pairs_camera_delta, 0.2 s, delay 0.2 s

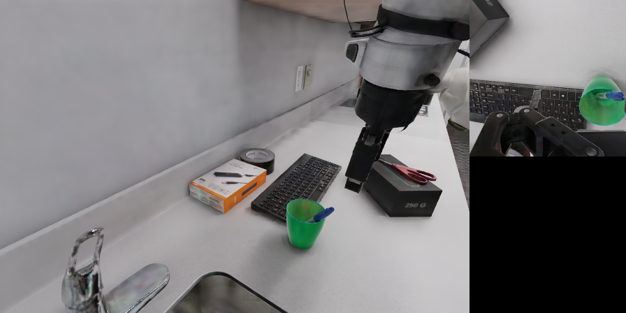R 216 27 401, 8 75 65, -59 56 -58, 82. Camera 374, -1 -91 -42

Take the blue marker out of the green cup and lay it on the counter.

position x=-17 y=+1 z=+7 rotation rx=-7.6 ry=+5.4 rz=-0.5
